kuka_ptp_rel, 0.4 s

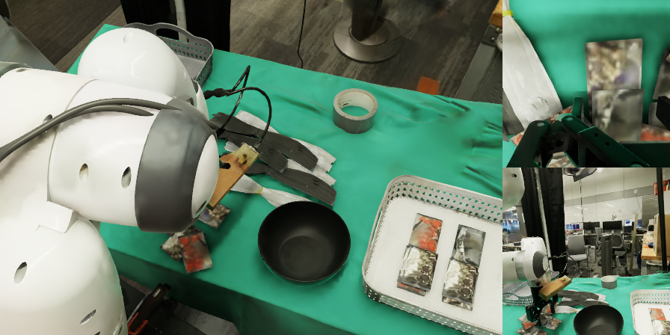R joints -4 11 26 -150 -16 159 -54, 394 178 14, 2 -2 -100, -100 1 -2, 70. Camera 10 -227 961, 45 32 -83, 58 -82 0

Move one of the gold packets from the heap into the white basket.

PTP_REL {A1 0.38, A2 0.11, A3 -0.38, A4 0.09, A5 0.04, A6 0.04, A7 -0.04}
GRIP(66.0)
